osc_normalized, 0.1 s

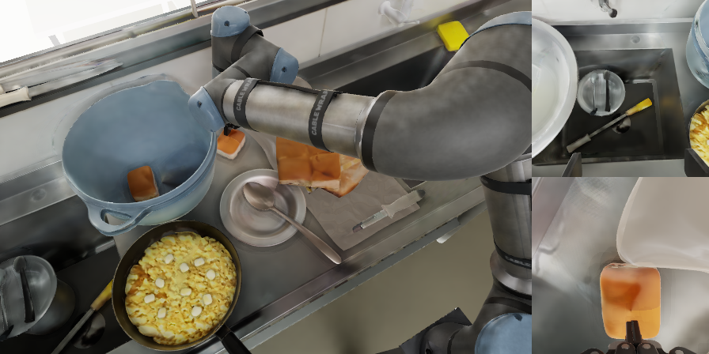R 710 -178 85, -1 13 -99, -83 -56 -6, 1. L 379 407 432, 47 -1 -88, -1 -100 1, 88. Camera 152 5 798, 46 -24 -86, -47 -88 0

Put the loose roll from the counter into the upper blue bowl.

[0.005, -0.002, 0.002, -0.018, 0.015, -0.001, 1.00, 0.000, 0.000, 0.000, 0.000, 0.000, 0.000, -1.00]
